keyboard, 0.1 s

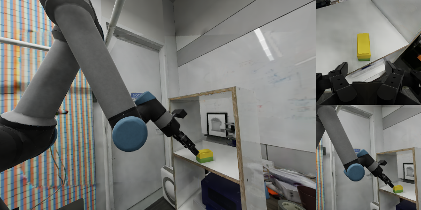R 127 177 438, 63 77 13, 21 0 -98, 70. Camera 244, 0 -4 100, 100 6 0

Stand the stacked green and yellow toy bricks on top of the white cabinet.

> d4 f4 w2 x12
